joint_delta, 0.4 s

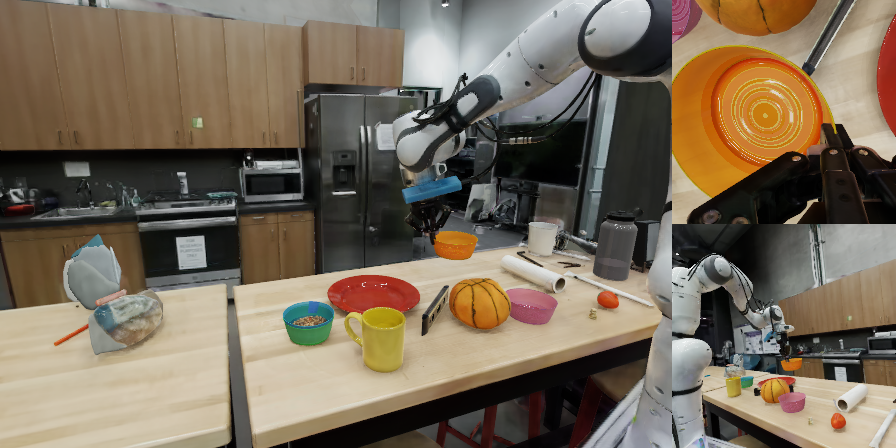R joints -5 8 -1 -114 -15 115 41, 545 -106 175, -14 -22 -97, 62 74 -26, 2. Camera -43 649 451, 79 -57 -24, -59 -81 -1

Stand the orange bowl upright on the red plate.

R565667535744539381632498
